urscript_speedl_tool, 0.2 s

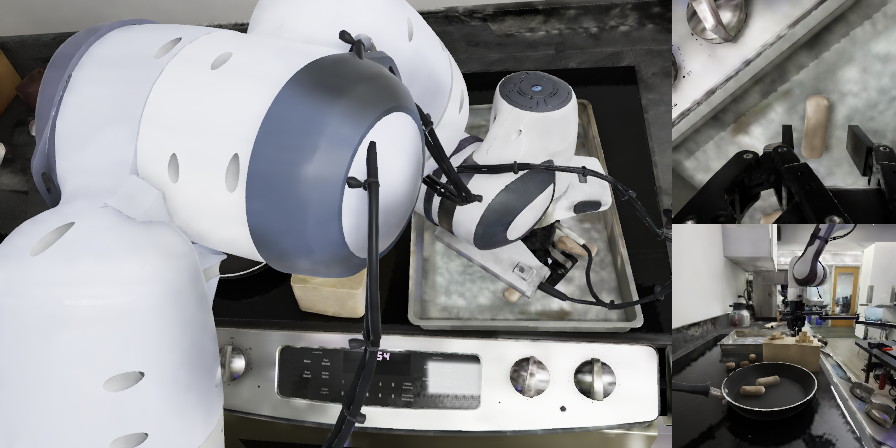R 112 829 491, 0 100 0, -72 0 70, 46. Camera 872, -14 80 59, 99 17 0

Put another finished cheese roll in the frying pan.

speedl(in_tool([0.000, 0.000, 0.000, 0.00, 0.00, 0.00]), a=5)
rq_move(120)
